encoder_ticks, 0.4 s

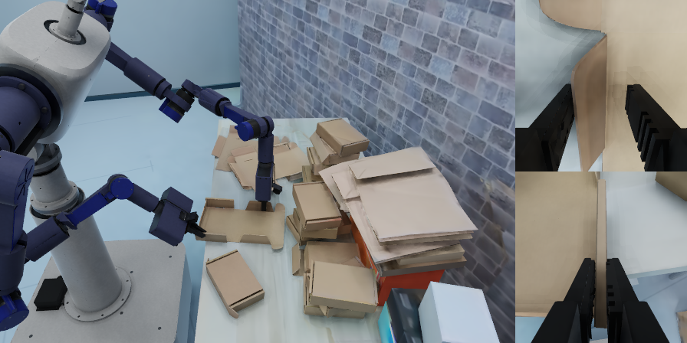R joints -80 91 46 -124 -46 69 50, 323 -134 40, 71 -2 -70, -16 -98 -14, 6. L joints -3 113 -31 -39 -45 84 -43, 523 -12 29, -2 -15 -99, -16 -98 15, 28. Camera 441 -903 867, 5 79 -62, 100 -7 0
1133,3080,2574,634,1526,2834,2616,6,2017,3331,1694,1607,1539,3008,1557,28

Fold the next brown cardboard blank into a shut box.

1133,3080,2574,634,1526,2833,2616,0,1946,3471,1775,1841,1546,3009,1556,0
